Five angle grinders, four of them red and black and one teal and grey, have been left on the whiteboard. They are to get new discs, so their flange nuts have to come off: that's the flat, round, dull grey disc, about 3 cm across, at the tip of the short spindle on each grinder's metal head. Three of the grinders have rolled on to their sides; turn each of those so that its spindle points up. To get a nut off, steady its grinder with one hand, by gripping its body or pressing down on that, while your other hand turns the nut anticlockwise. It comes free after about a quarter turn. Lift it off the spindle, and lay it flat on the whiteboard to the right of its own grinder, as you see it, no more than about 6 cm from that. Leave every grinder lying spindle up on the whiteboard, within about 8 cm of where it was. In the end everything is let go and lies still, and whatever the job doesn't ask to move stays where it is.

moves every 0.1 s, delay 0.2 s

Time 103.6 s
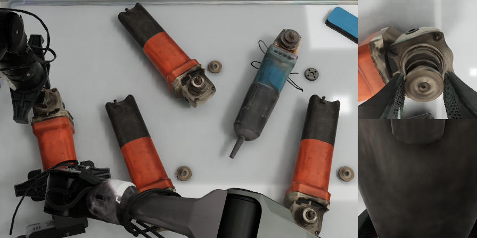C568 R441712306471590532405479475065 L433695342501600500505500600030

L499487500
L499486500
L499486500
L499487499
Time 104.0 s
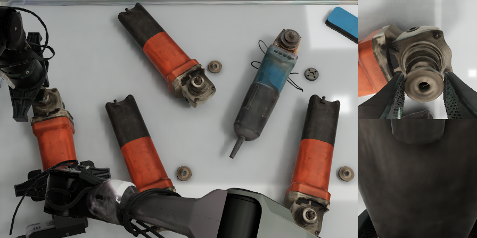C568 R441712306471590532405479475065 L433693342501600500504500600030

L499490499
L499493499
L499495499
L499495499
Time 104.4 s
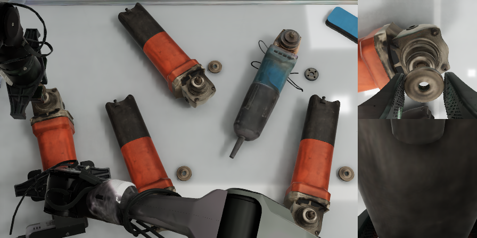C568 R441712306471590532405479475065 L433690342501600500504500600030

L499495499
L499495499
L499496500
L499498500
hold
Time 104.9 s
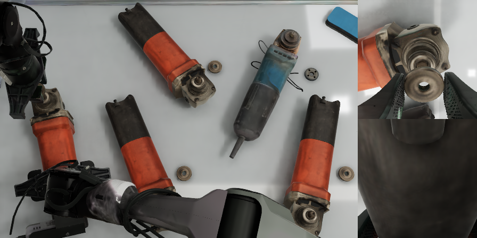C568 R441712306471590532405479475065 L433689342501600500504500600030

hold
hold
R503489496500500500523 L510498496501500500490
R507479492500500500523 L519495492502501500490
R514468489500501500520 L528502485
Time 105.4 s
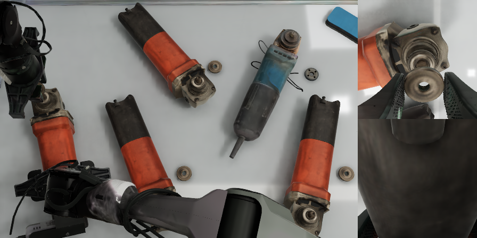C568 R441712306471590532405479475066 L433689342501600500504500600030

R519473484 L532511480500502500490
R519487482499499496500 L528515482
R522492483499499495500 L525522483
R524492484499499495500 L524526482500501500490
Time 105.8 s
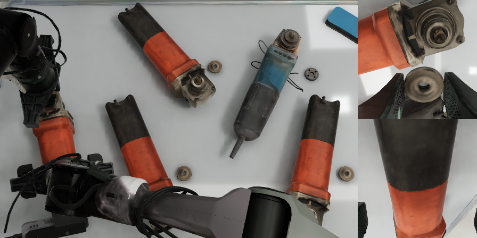C568 R445696305468589533406475476087 L441689337500600500506500600030

R527489484498499496500 L525531479
R518497488499499496500 L518522486
R518498488499500496489 L516523485500501500490
R520498487498499496489 L516527483
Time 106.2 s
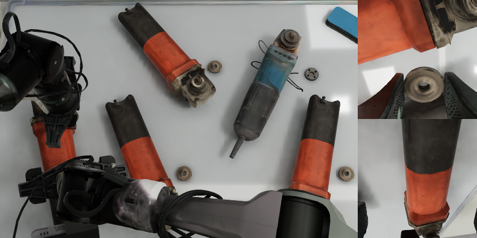C568 R452687301469589533406476476087 L448696330500600499508501600030

R525494486498499496494 L518533477
R517500489499499496500 L514526483
R517501491499500496486 L512526483499501500490
R517503493499500496486 L510526482
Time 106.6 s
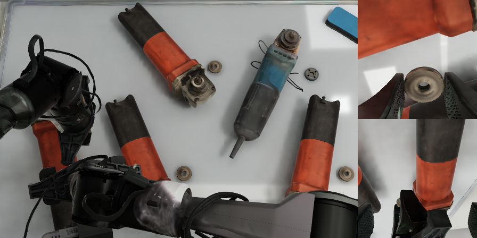C568 R459679299469589533406476476077 L453703325500600500509500600030

R518504494498500496493 L509527479
R516504495498499496500 L508525480
R511508496498499496500 L506519486
R510510497499499496487 L504518491
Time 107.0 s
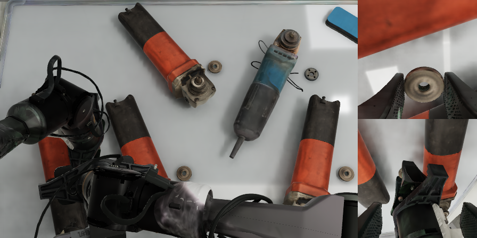C568 R464674298469589534406476476063 L457710319500600499510501599030

R509511498499500496487 L502518493
R509511498499500496493 L501518494
R508512499499500496500 L501516494499501501490
R508512499499500496500 L501515494
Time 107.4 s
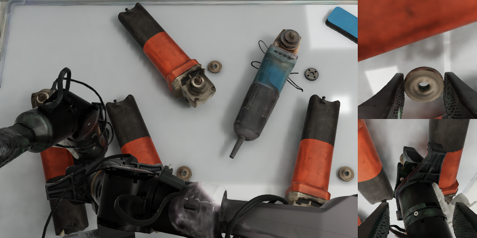C568 R467671297468589533406476476051 L458714317501600499510501600030

R507513499498500495500 L501514494
R504514499498499495500 L500514495
R502516499498499496500 L500514495
R500516498499499496500 L500512496
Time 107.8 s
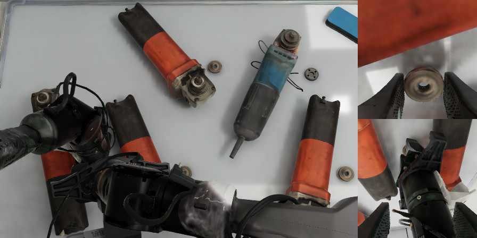C568 R469669298469589534406476476051 L458716316500600499511501599030

R499516498499500497500 L499509496
R499516498499499497500 L499507496
R499516498499499497500 L499507496
R499515498499499497500 L499506496499500501514
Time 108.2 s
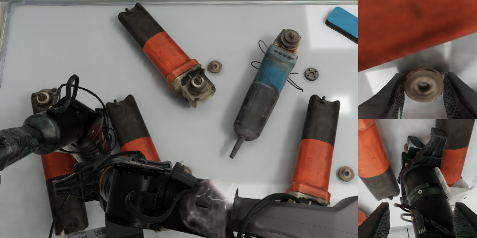C568 R470669298469589533406477476051 L459718316500600500511500599030

R497512498 L499506495499500501511
R498509499 L499505496500500500510
R498504499 L500504497
L500502499
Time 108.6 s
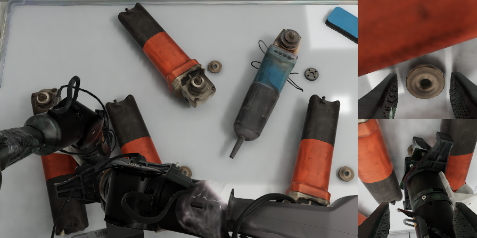C568 R470672298472590533405479476051 L458719315500600499511501599040

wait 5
L500490500
L499480501500498500500
L492463504500496500500
L486449507500493500500
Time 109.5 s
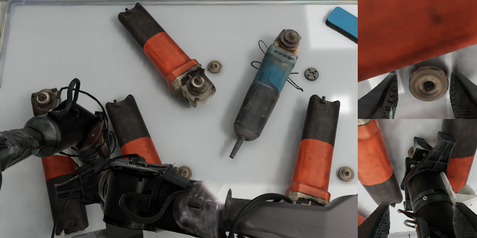C568 R470673298472590532405479476051 L458719315500600500511500599040

L481440510501491499500
L476438511501490499500
L476438509501490499515
L476438507500491499515
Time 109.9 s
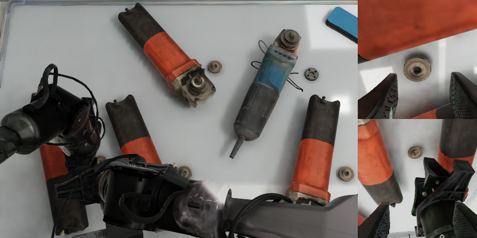C568 R470673298472590532405479476051 L454705318500600501504499600040

L481447504500492499511
L484455502500494499500
L491472500500496499500
L495483499
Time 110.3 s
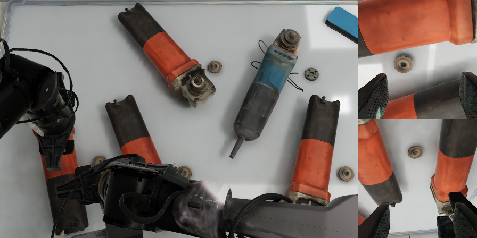C568 R470673298472590532405479476051 L447688321500600503494497600057

L498490498
L500491499
L500491499
L500491499
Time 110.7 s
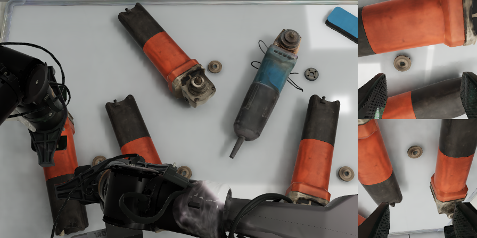C568 R470673298472590532405479476051 L446685321500600503492497600058

L500493499
L500496499
L500498500
hold
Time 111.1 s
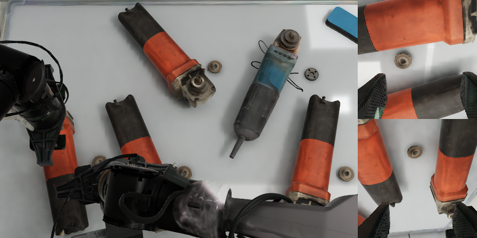C568 R470673298472590532405479476051 L446683321501600503491497600058

hold
hold
hold
hold
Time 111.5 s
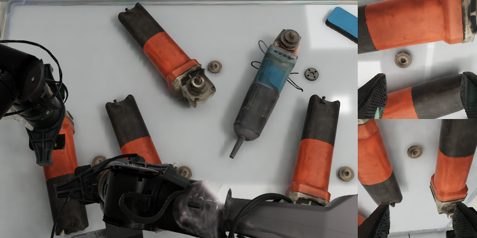C568 R470673298472590532405479476051 L446682321501600503491497600058

hold
hold
hold
hold
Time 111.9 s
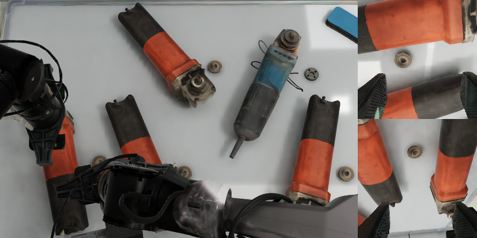C568 R470673298472590532405479476051 L446682321501600503491497600058

hold
hold
hold
hold
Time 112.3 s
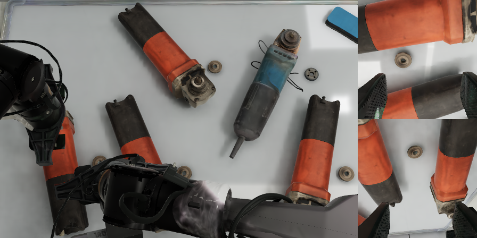C568 R470673298472590532405479476051 L446682321501600503491497600058

hold
hold
hold
hold
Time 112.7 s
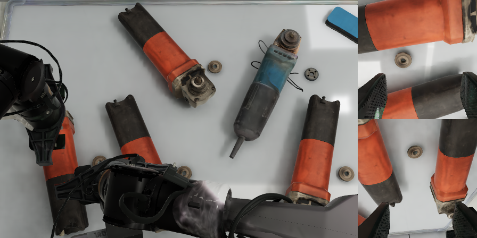C568 R470673298472590532405479476051 L446682321501600503491497600058

done
